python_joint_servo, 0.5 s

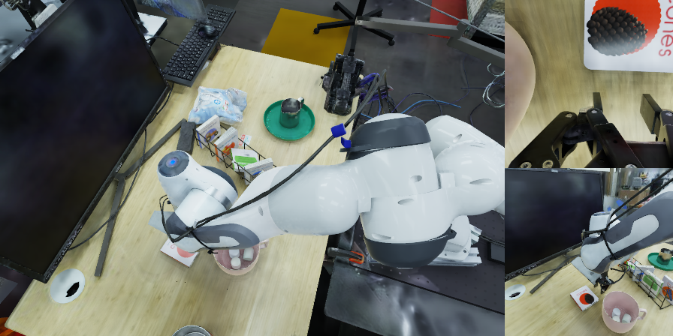R joints 60 50 -45 -107 48 134 87, 586 181 27, -2 -2 -100, 98 -17 -2, 44. Camera 319 494 972, 17 -49 -85, -95 -32 0
arm.servo_j([1.039, 0.871, -0.782, -1.859, 0.842, 2.339, 1.514])
arm.gripper.move(0.044)

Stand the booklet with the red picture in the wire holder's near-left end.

arm.servo_j([1.006, 0.906, -0.758, -1.817, 0.877, 2.354, 1.489])
